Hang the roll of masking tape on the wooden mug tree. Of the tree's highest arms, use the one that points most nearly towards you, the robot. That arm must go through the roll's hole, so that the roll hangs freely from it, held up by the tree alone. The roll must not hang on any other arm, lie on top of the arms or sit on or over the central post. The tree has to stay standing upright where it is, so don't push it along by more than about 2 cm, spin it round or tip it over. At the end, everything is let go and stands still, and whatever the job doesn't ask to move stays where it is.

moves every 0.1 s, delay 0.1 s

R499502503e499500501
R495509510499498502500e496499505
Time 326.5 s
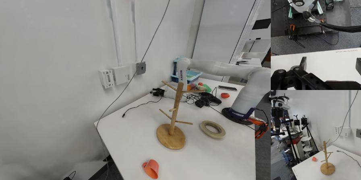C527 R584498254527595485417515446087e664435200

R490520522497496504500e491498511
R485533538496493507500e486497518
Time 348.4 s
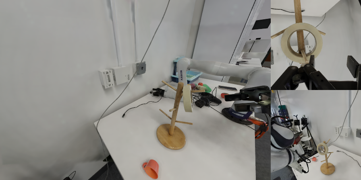C527 R567543304415534539455489411061e656434209

hold
hold
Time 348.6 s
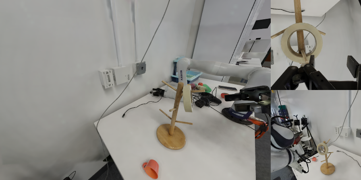C527 R567543304415534539455489411061e656434209

hold
hold
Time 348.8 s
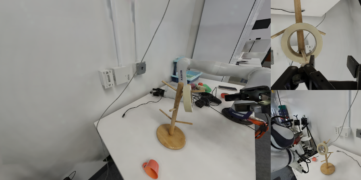C527 R568543304415534539455489411061e656434209

hold
hold
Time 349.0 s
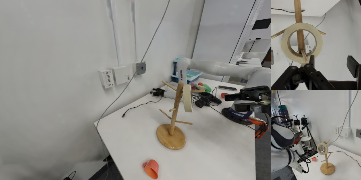C527 R568543304415534539455489411061e656434209

hold
hold
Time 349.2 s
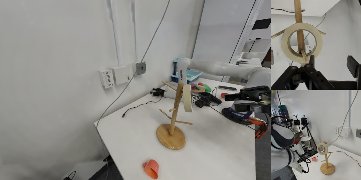C527 R568543304415534539455489411061e656434209

hold
hold
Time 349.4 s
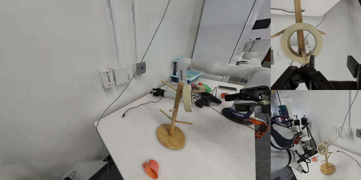C527 R568543304415534539455489411061e656434209

done
